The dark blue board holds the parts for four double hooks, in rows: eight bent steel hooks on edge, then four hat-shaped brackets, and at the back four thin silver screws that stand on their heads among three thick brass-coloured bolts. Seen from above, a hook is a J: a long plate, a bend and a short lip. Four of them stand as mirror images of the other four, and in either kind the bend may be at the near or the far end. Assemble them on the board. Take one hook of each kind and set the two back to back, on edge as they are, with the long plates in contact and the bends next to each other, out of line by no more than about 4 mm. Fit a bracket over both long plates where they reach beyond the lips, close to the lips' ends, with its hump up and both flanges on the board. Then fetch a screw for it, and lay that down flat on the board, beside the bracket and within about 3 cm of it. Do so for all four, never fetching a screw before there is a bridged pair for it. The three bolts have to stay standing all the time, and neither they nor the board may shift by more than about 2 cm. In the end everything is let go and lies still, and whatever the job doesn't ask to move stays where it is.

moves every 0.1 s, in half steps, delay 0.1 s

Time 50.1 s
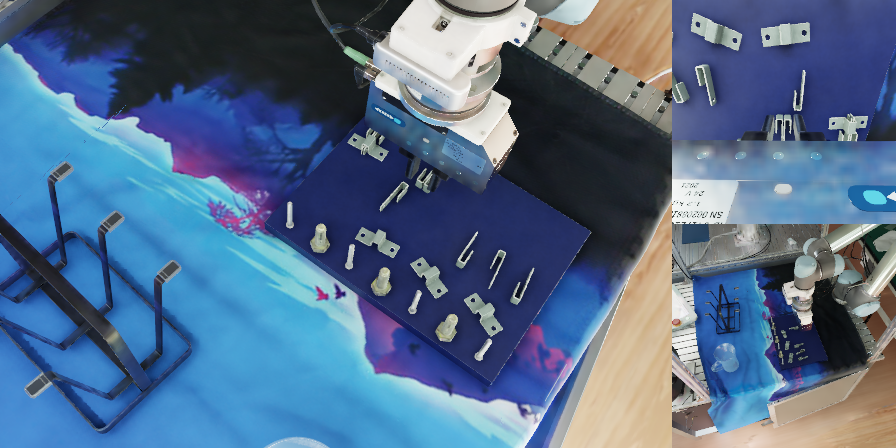C560 R532669357500600500582500443021

R438502424500484500500
R452500442500488500500
R468502461502492501500
R487500484
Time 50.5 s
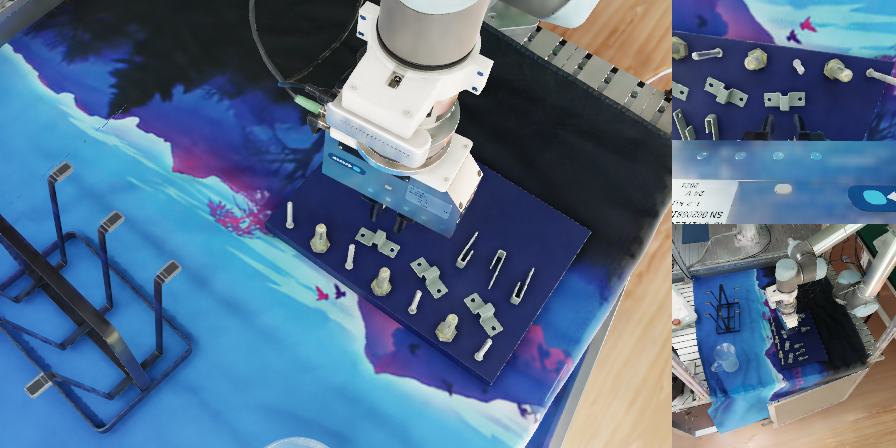C560 R523669346500600500587500450021

R495502493
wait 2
R500500500
R500500497
R498506493
R496510492
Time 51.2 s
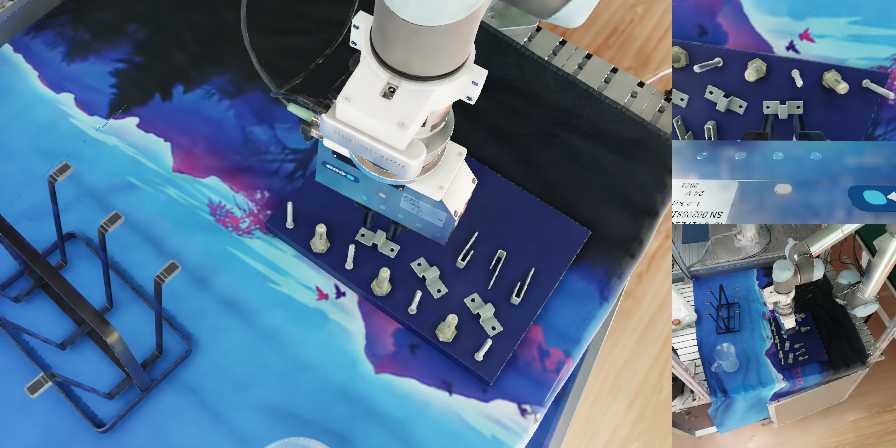C560 R522669345500600500587501451021

R497516495
R498520499
R502522501
R502518501
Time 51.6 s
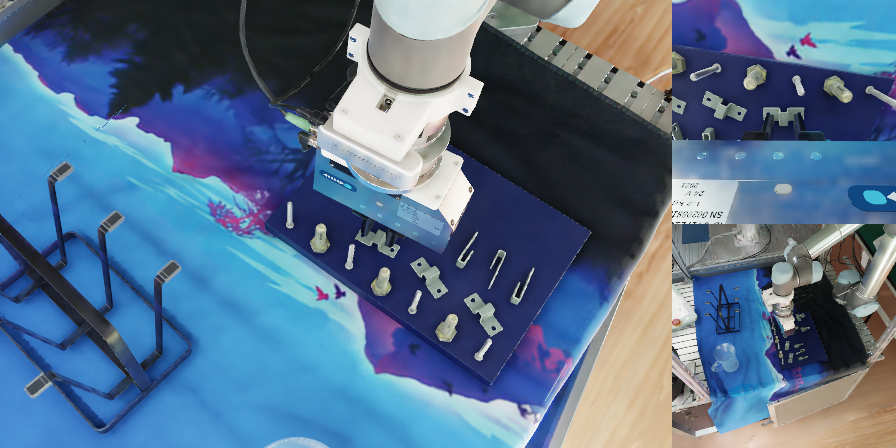C560 R522673344500600500587501451021

R502512501
R500508500
R500504500500500500486
R500502500500500500486
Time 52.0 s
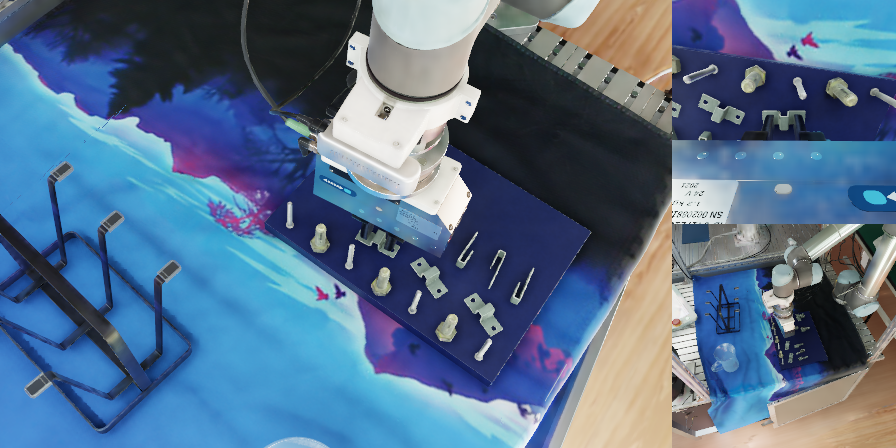C560 R522674344500600500587501451013

R502502501500500500494
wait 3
R502500501501500498504
R502494501
R502488501
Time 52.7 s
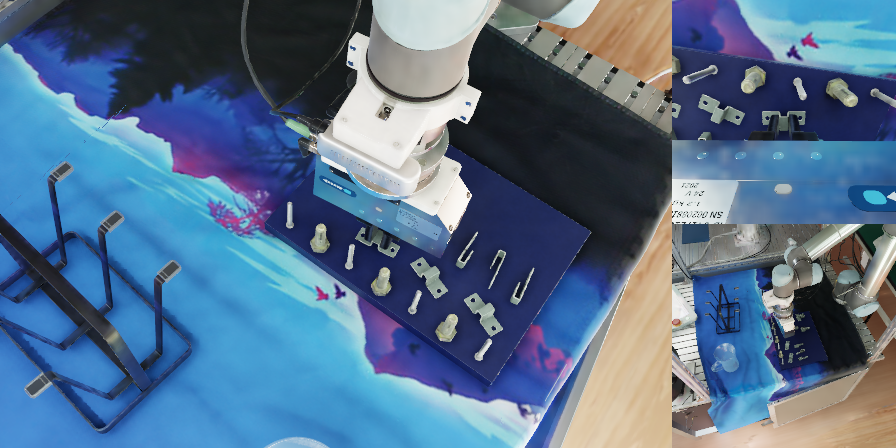C560 R522674344500600501587500451011

R498480499
R498474499
R505476507498502499500
R510482516
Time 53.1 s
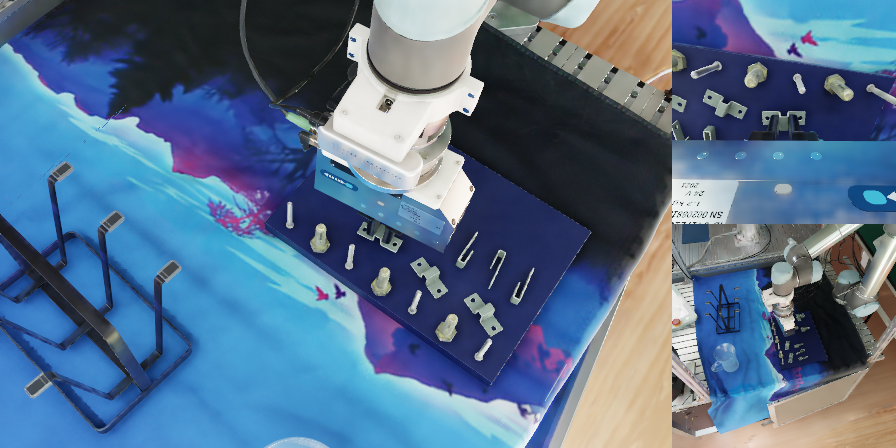C560 R522671344500600501587500451011

R528492538500508500500
R543498555500510500500
R557500575500514500500
R562498582500512500500
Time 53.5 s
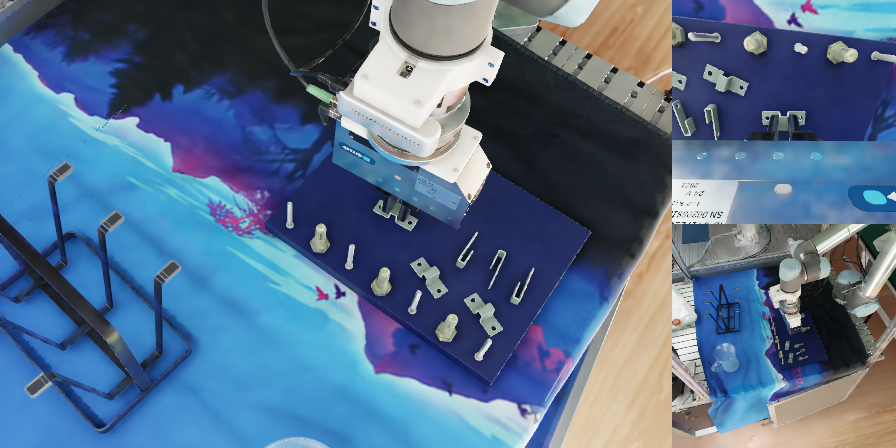C560 R529669353500600500584500446011

R562498579500512500500
R556500571499510502500
R539500550500508500500
R527500533500506500500
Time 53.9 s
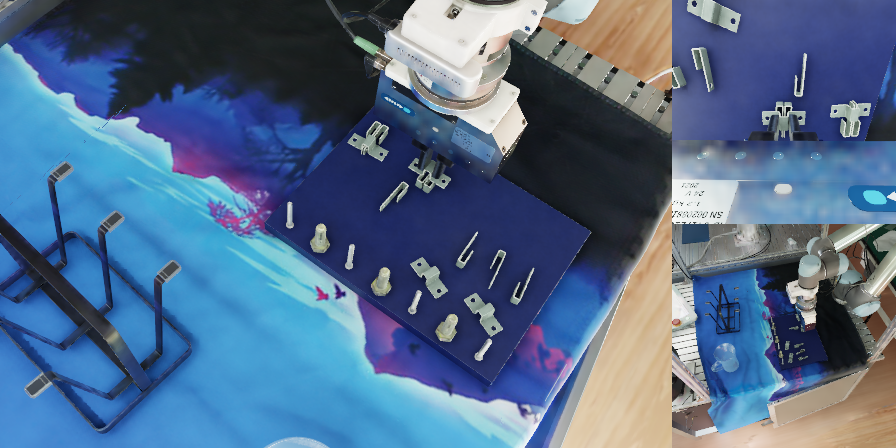C560 R538669366500600500580500441011

R511500514
R505500507
hold
hold
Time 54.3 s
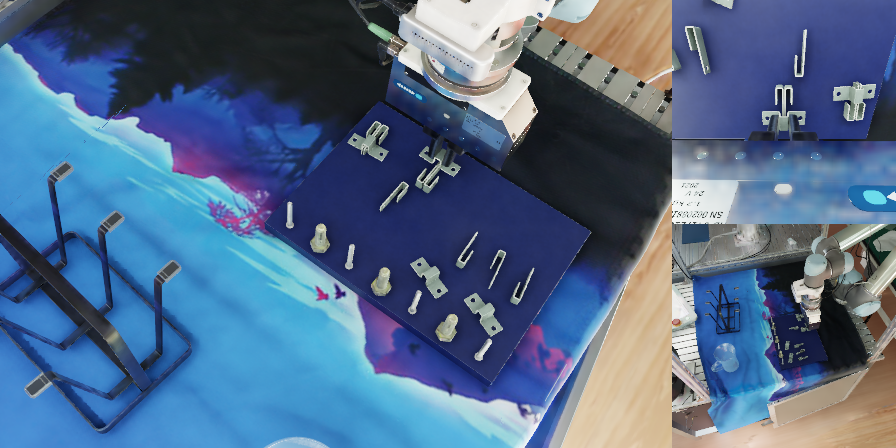C560 R541669369500600500579500439011

hold
R500504500
R501506498
R501508498
R500510500
R500510500
R500510500
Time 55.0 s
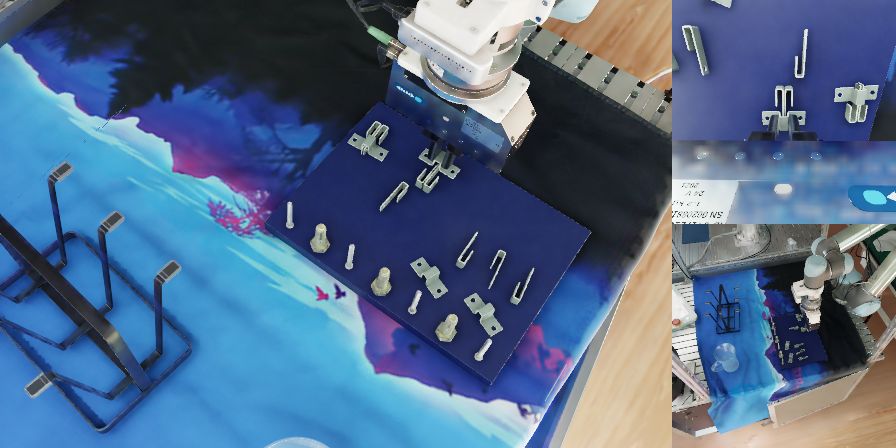C560 R541671369500600500579500439011

R500510500
R500512500
R500512500
R500510500
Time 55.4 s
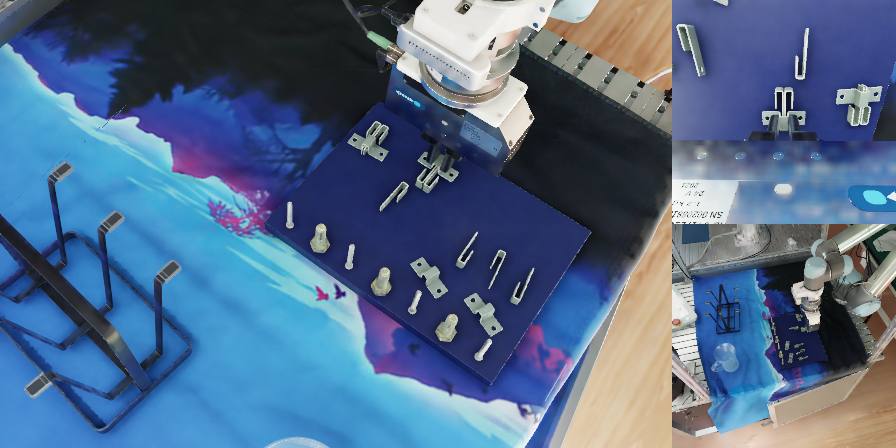C560 R541672369500600500579500439011

R500508500500500500514
R500506500500500500510
R500502500500500500505
hold
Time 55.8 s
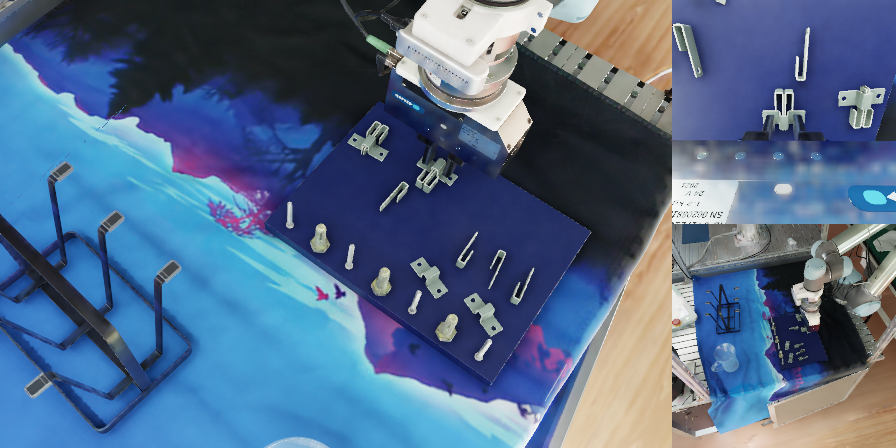C560 R541674369500600500579500439020

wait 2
R500496497
R500490497
R500482500
R500478500
R492480494
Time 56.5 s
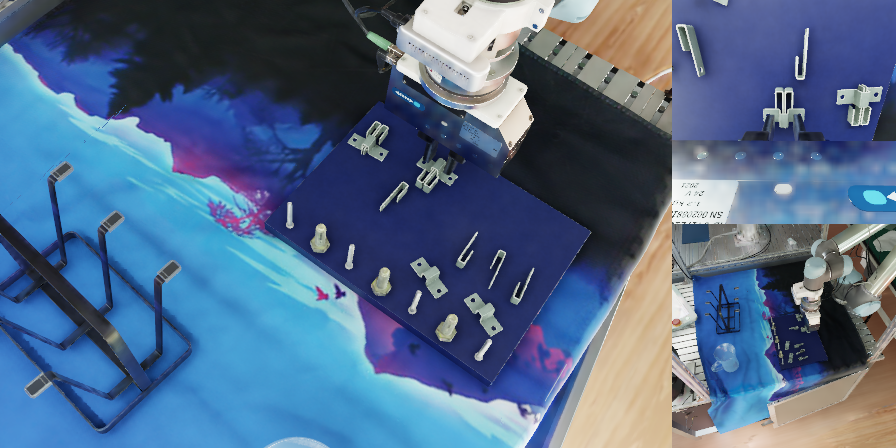C560 R541671369500600500579500439020

R483486486
R460494470500504500500
R442498458
R446500459
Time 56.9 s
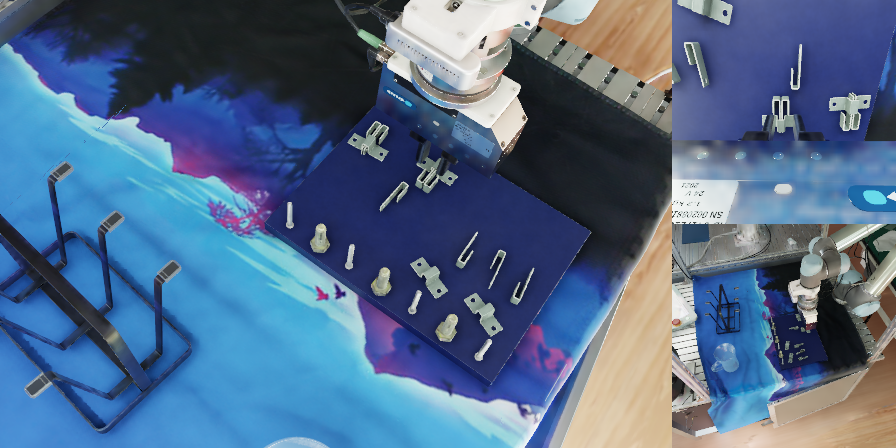C560 R536669365500600500579500438020

R463498472500502500500
R485498487
R494498495
R498500499
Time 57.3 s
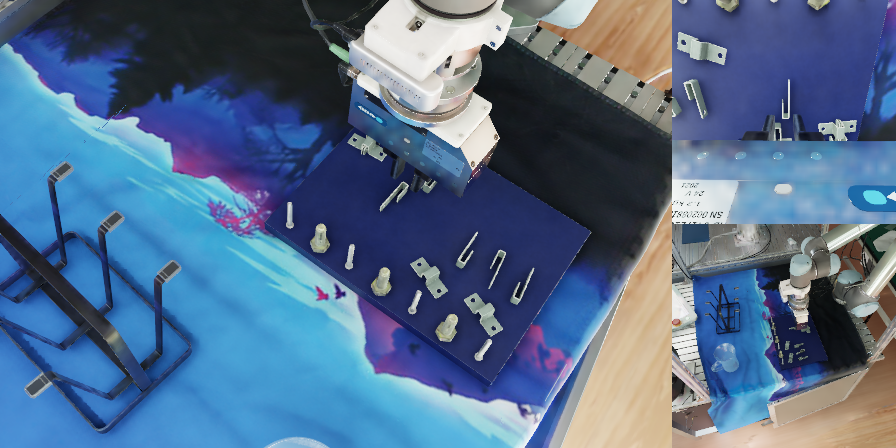C560 R530669361500600500578500437020

hold
R497500497
R494500498
R493506496
R493510496
R497520497
R500526500
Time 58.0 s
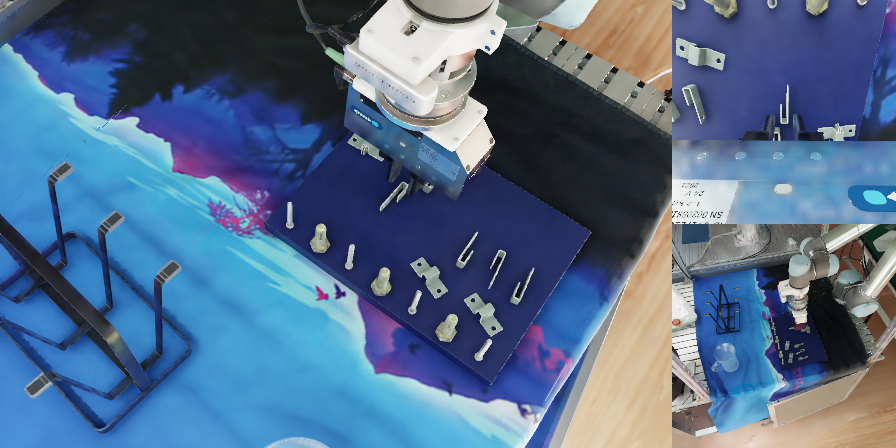C560 R529670360500600500578500437020

R500524500
R500520500
R500512500
R500508503
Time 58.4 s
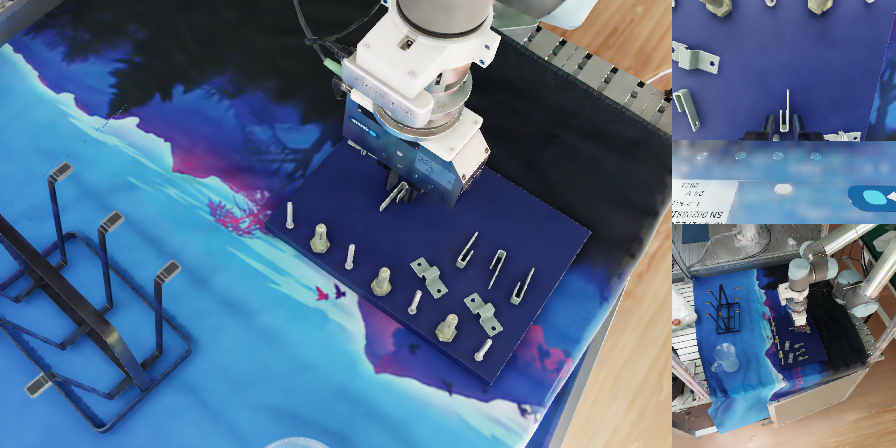C560 R529675360500600500578500437020

R500504503500500500488
R502502501500500500488
R500500500500500500494
hold
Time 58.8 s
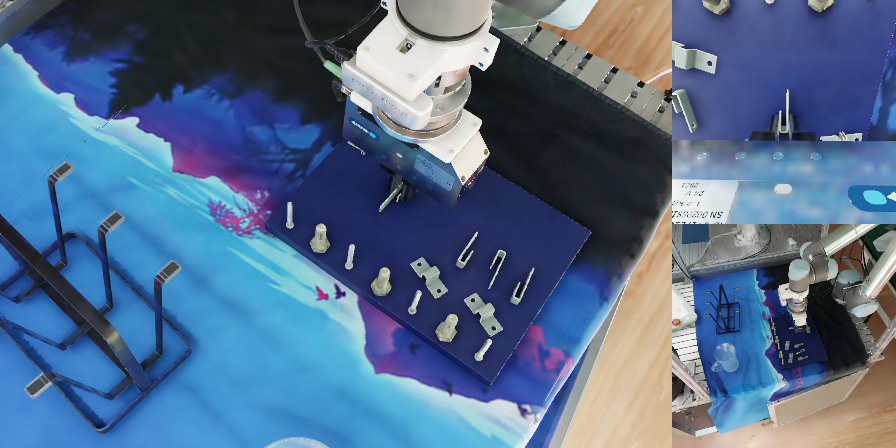C560 R529675360500600500578500437010

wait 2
R500494500
R500488500
R498478499
R498472499
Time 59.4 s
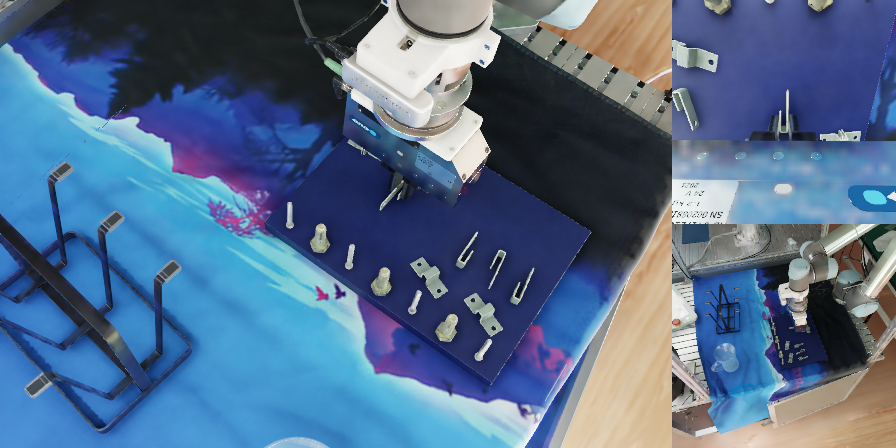C560 R529673360500600501578500437010

R508476496
R518482497
R545492493
R564496491500498500500
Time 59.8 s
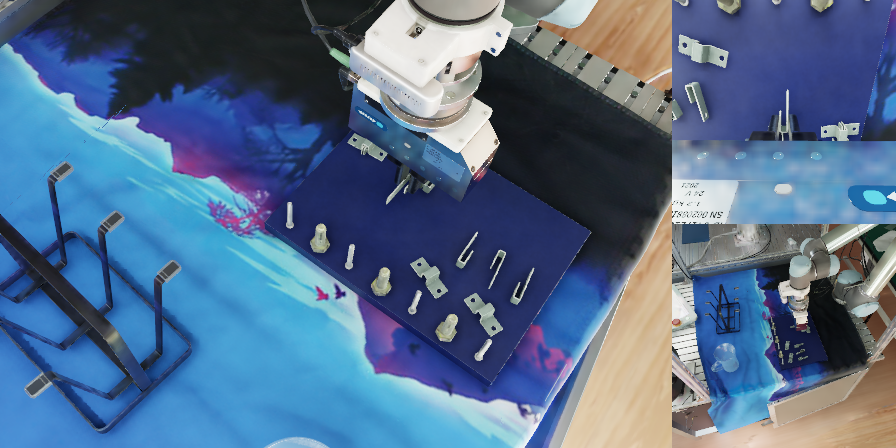C560 R532670360500600500577500437010

R588500487
R595500487500496500500
R593500488
R583500487
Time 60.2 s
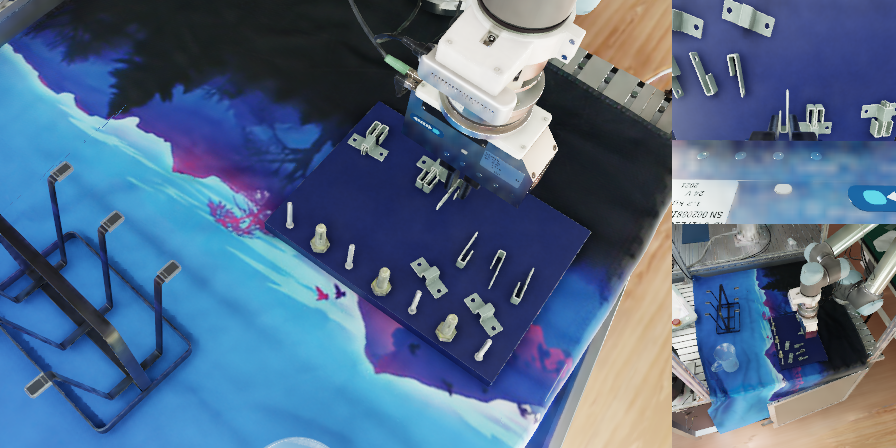C560 R549670357500600501579500438010

R557500490
R539500493
R517500495
R508500496
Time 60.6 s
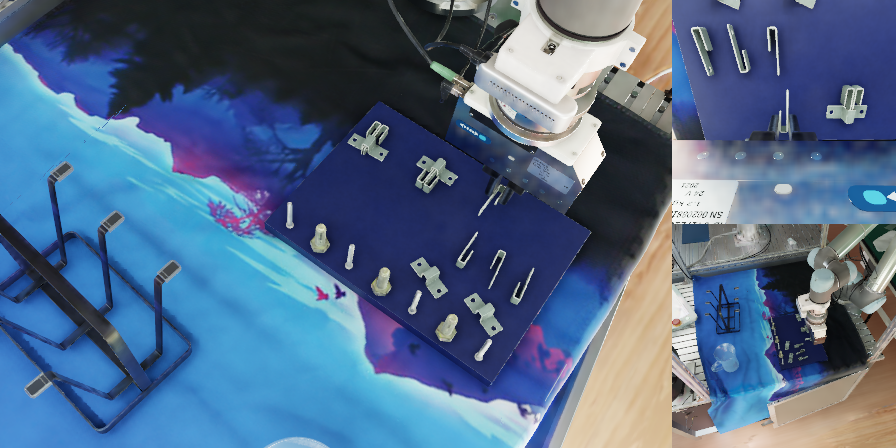C560 R557670356500600501579500438010

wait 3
R501504498
R500510500
R500518500
R500524503
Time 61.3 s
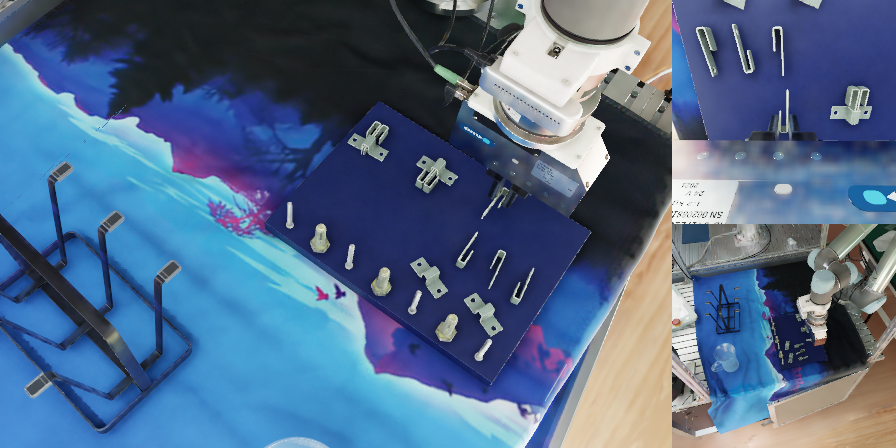C560 R557671356500600500579500438010

R500524503
R500520503
R500512503500498500511
R500508503500498500511
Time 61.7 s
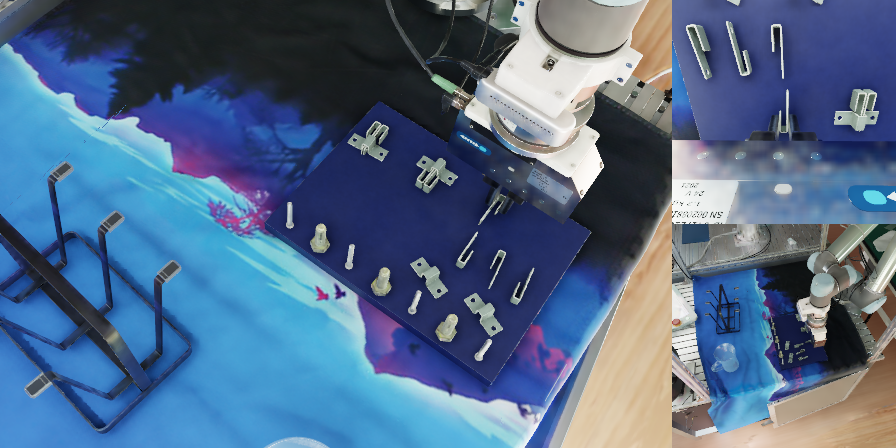C560 R557674356500600500579500438011

R500504503500498500507
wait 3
R500494500
R500488500
R500478500
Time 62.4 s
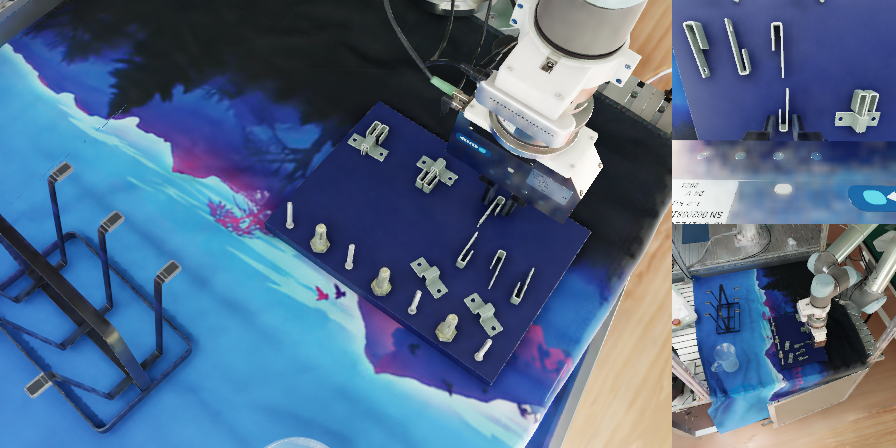C560 R557674356500600500579500439019

R500472500
R497474485500498500500
R497482469500494500500
R492492431500484500500
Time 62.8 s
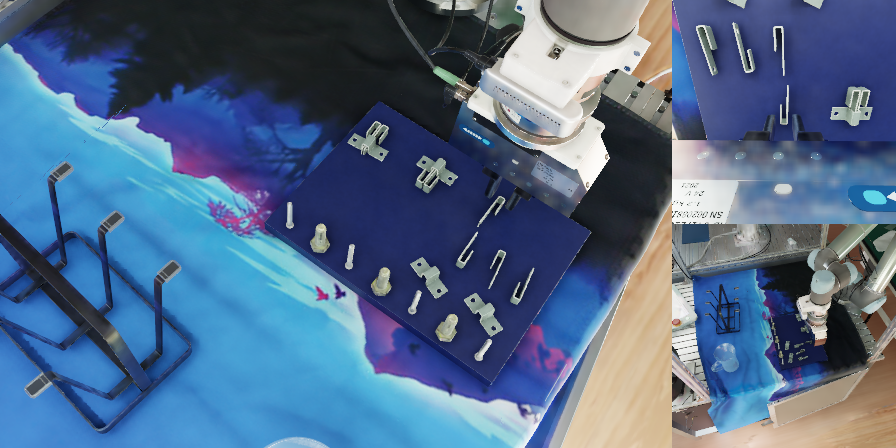C560 R557670354500600500580500440019

R490496402500476500500
R491498410500478500500
R494500441500486500500
R498500477500494500500
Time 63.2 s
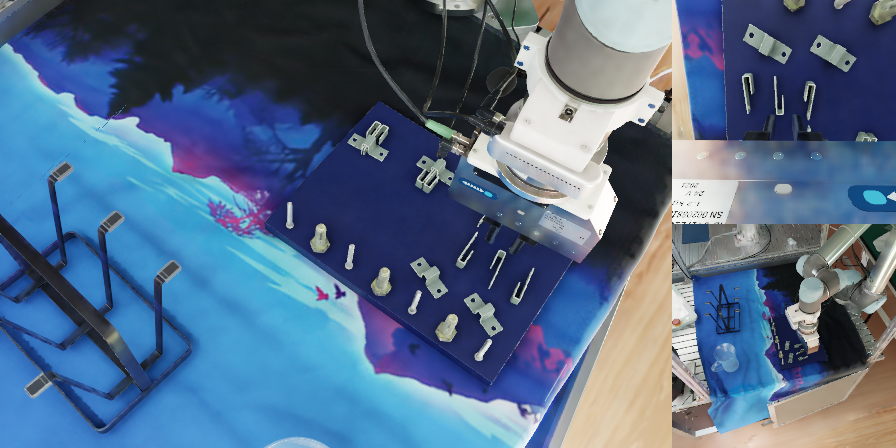C560 R555669339500600500587500451019

R497500487
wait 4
R500504500
R500510500
R500520500
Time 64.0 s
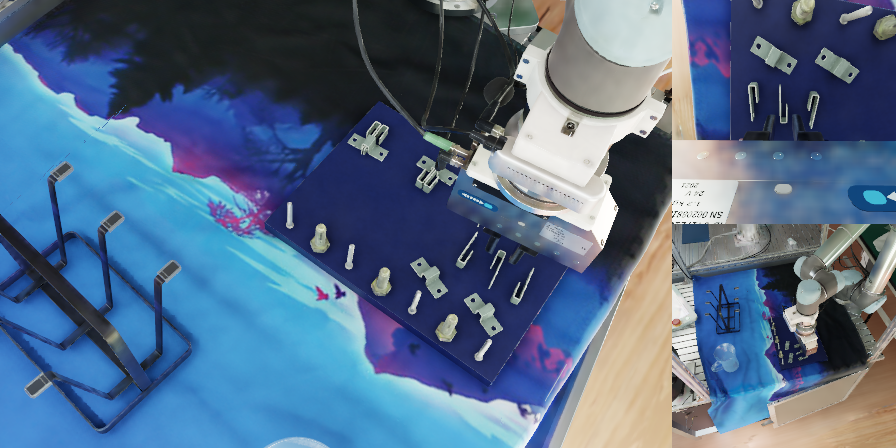C560 R555670338500600500588500452019

R502526501
R500526503
R500520503
R500514503
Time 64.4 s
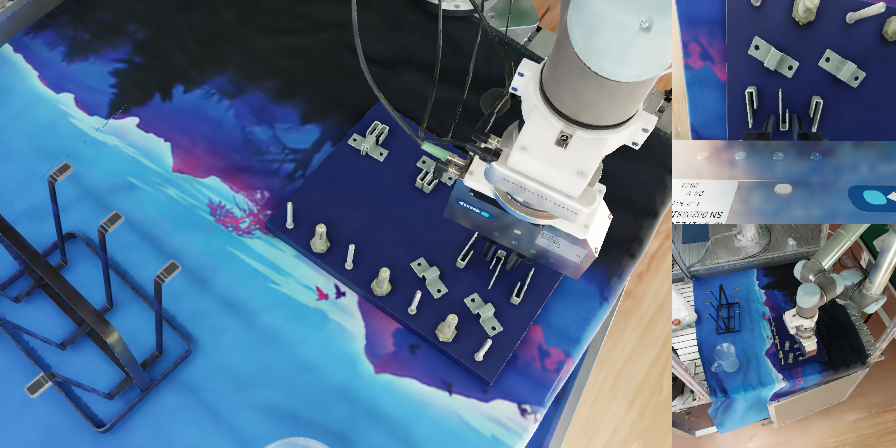C560 R555674338500600500588500452019

R500508500
R500504503500500500489
R500502503500500500489
R500500503500500500495
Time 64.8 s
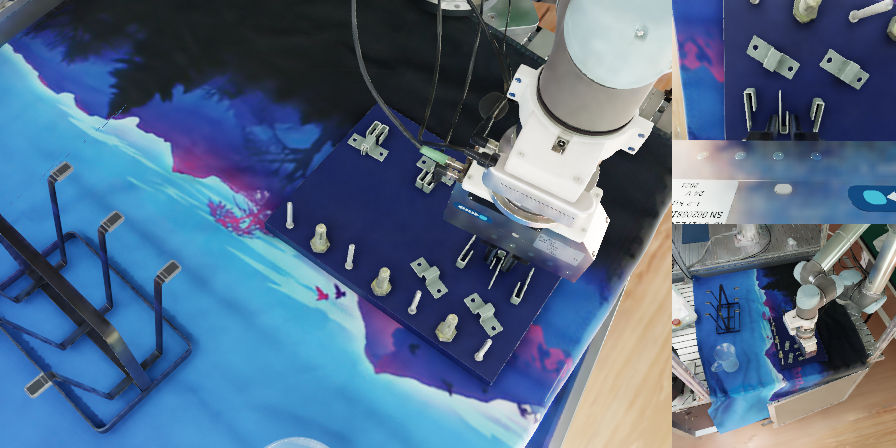C560 R555675338500600500588500452010

hold
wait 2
R500494500
R500488500
R498478499
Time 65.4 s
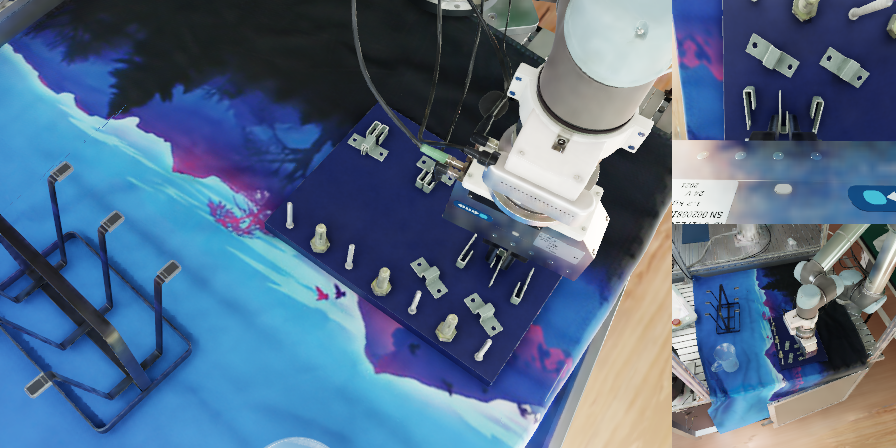C560 R555674338500600501588500452010

R500472497
R498474509499502502500
R496482520499504502500
R492492551500510500500
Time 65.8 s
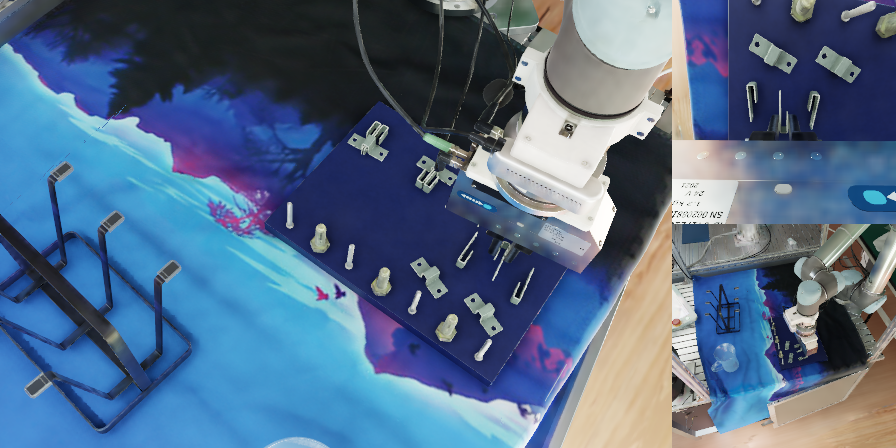C560 R555670340500600500587500451010

R489498574500516500500
R488498588500518500500
R489498586500518500500
R491500565500514500500
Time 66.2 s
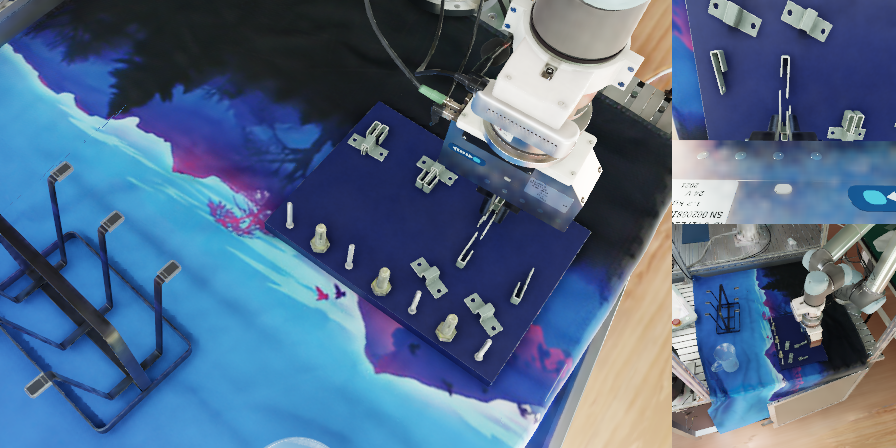C560 R553669354500600500582500443010

R493500543500510500500
R498500519
R498500509
hold
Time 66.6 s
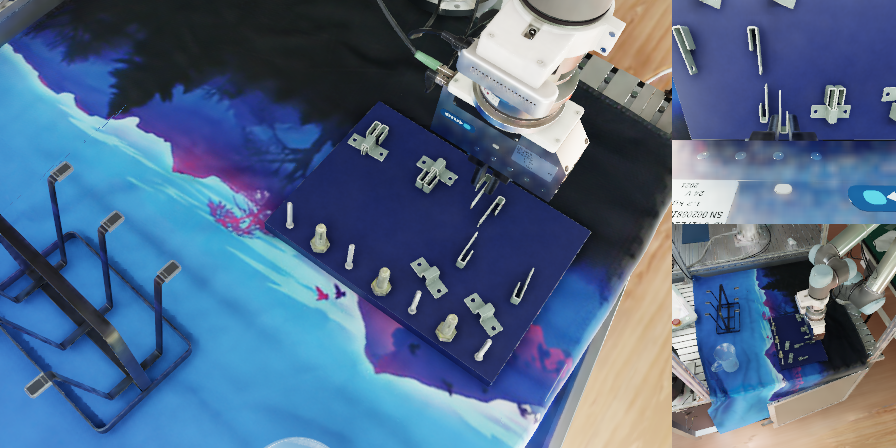C560 R552669359500600500579500439010

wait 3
R500506500
R500512500
R498518499
R500522500
R500520500
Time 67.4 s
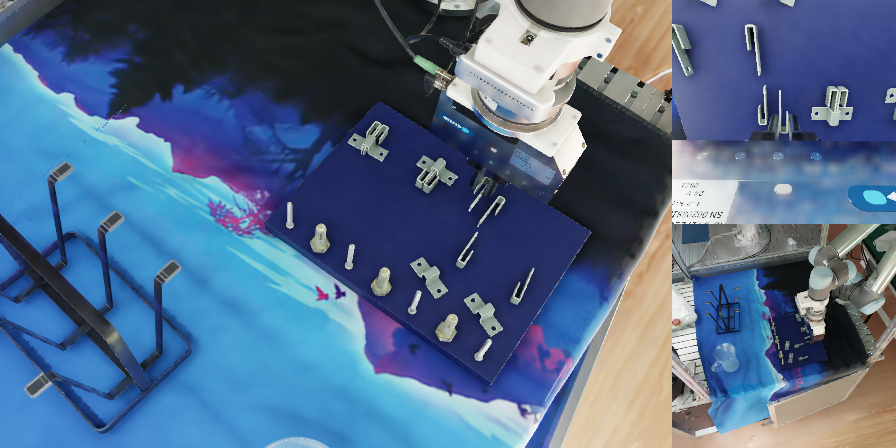C560 R552672360500600500579500439010

R500518500
R501512498500500500507
R500508500500500500507
R500502500500500500505
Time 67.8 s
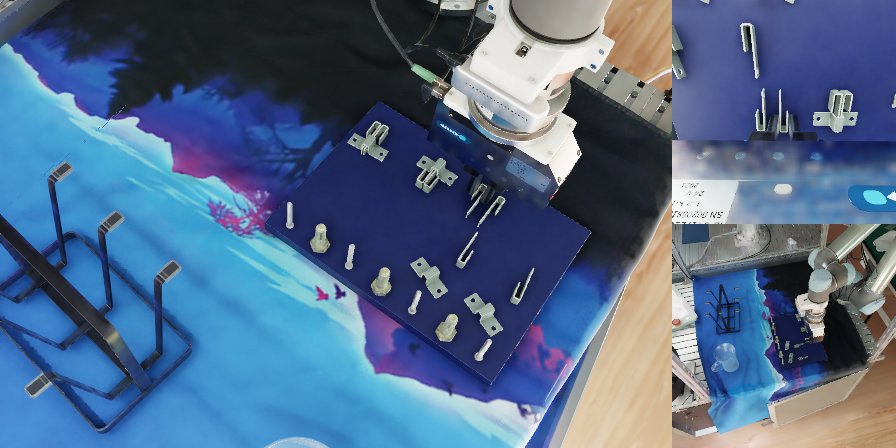C560 R552675360500600500579500439014

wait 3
R501496498
R501490498
R501482498
R498478499
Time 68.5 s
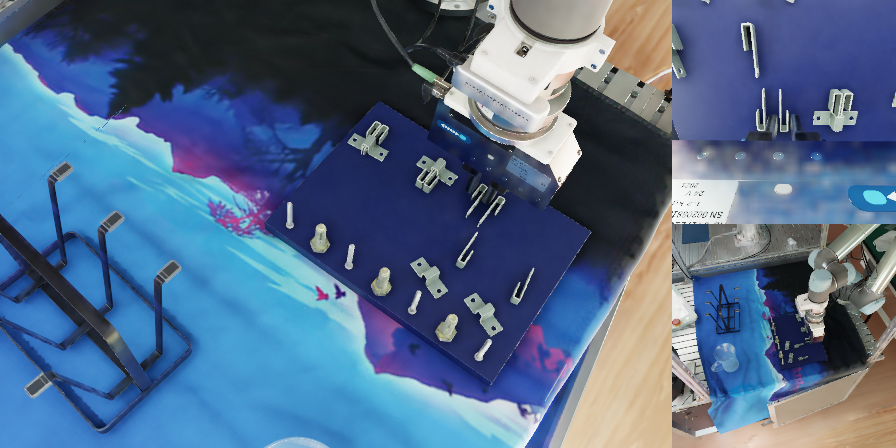C560 R552673360500600500579500439015

R504482495500500500530
R510488490500500500530
R514496489500500500516
R513498490
